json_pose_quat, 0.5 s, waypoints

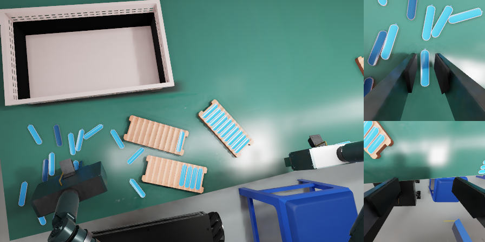R 421 -426 116, -2 -2 -100, -1 -100 2, 80. L 490 169 23, 42 8 -91, 22 -98 1, 25. Camera 444 3 797, 17 -17 -97, -15 -98 15
{"right": {"position": [0.421, -0.426, 0.116], "rotation": [0.010, 1.000, -0.004, -0.011], "gripper": 0.080}, "left": {"position": [0.490, 0.169, 0.023], "rotation": [0.018, -0.970, -0.108, -0.217], "gripper": 0.025}}

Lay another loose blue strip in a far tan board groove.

{"left": {"position": [0.489, 0.168, 0.015], "rotation": [0.018, -0.969, -0.112, -0.218], "gripper": 0.019}}
